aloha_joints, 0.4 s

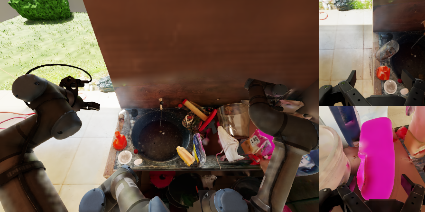R joints -118 -144 -48 -123 72 172, 447 -784 82, -74 4 -68, 17 98 -13, 88. L joints -45 -52 -111 -84 71 40, 371 356 420, 48 2 -87, 0 -100 -2, 88. Camera -42 -2 911, 66 1 -75, 0 -100 -1
[-0.794, -0.916, -1.937, -1.468, 1.237, 0.702, 1.00, -2.060, -2.515, -0.837, -2.140, 1.251, 2.997, 1.00]

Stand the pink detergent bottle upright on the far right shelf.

[-0.794, -0.916, -1.937, -1.468, 1.237, 0.702, 1.00, -2.071, -2.513, -0.883, -2.097, 1.253, 2.981, 0.95]
